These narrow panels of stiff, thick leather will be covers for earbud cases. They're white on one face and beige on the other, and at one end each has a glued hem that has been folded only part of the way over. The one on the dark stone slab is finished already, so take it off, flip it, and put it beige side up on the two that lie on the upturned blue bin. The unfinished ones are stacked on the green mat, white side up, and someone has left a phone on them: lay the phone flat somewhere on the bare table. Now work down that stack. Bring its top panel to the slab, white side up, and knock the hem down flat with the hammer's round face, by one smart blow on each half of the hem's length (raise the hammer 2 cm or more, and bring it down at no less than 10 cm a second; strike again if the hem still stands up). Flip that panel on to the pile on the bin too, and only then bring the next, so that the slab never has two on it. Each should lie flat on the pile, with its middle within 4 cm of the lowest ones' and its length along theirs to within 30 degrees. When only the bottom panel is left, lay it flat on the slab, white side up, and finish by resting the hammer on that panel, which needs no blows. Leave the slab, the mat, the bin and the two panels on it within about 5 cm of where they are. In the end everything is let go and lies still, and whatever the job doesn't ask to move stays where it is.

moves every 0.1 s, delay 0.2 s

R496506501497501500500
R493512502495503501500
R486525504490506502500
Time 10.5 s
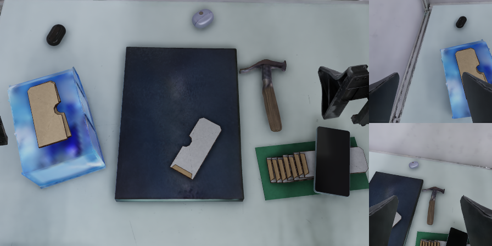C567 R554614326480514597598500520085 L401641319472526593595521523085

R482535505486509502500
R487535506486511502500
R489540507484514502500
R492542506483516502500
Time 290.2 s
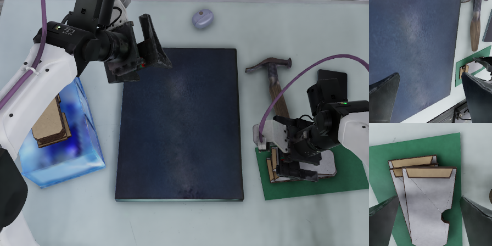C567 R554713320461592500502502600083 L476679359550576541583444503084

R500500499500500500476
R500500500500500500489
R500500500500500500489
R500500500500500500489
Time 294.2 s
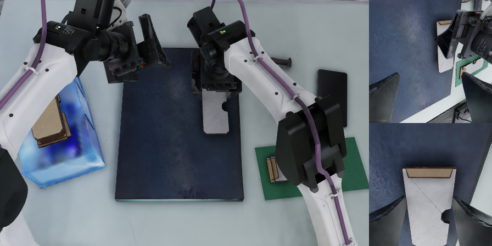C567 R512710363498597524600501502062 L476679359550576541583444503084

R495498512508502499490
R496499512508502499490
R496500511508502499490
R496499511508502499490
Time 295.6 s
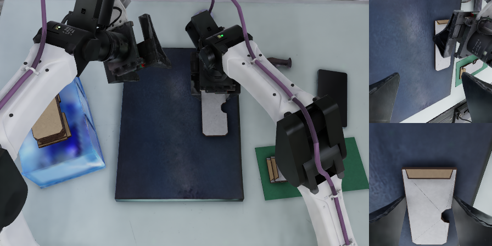C567 R512712363500597526600500502062 L476679359550576541583444503084

R500499503
R502499498
R502499496
R502499496
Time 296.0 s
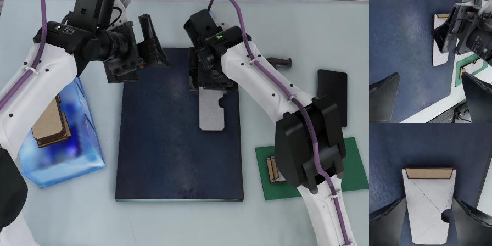C567 R511712367499595532600501500062 L476679359550576541583444503084

R502499496
R501499496
R501499496
R501499497
hold
R500498501
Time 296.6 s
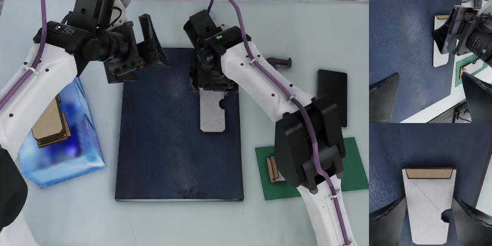C567 R511712366500595531600499500062 L476679359550576541583444503084

R499498502
R499498502
R499498502
R499499502
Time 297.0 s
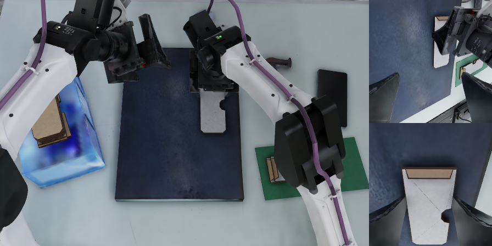C567 R511712365501595530600499500062 L476679359550576541583444503084

R499499502
R499499502501500501523
R499499502501500501523
R499500502500500501519
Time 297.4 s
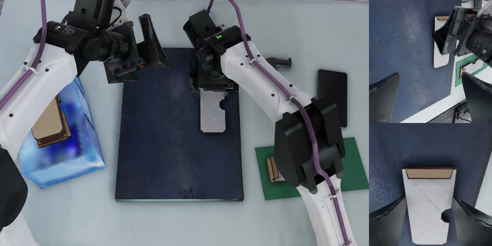C567 R511712365501595530600499500063 L476679359550576541583444503084

hold
hold
hold
R500496500
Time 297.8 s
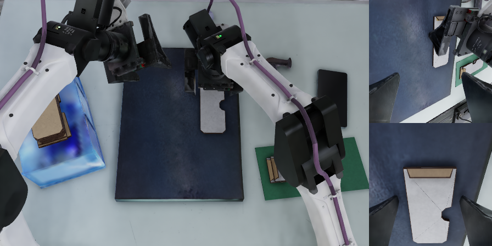C567 R511711366501595531600499500083 L476679359550576541583444503084

R500491500
R507483499
R514478497499499500500
R530482495498497499486
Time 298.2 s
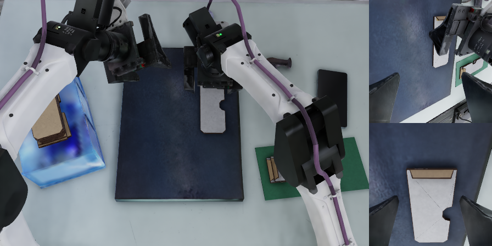C567 R511709367500595532600500500083 L476679359550576541583444503084

R542481496498496500486
R543480497499496500490
R544478500502495502500
R541480501504494502500
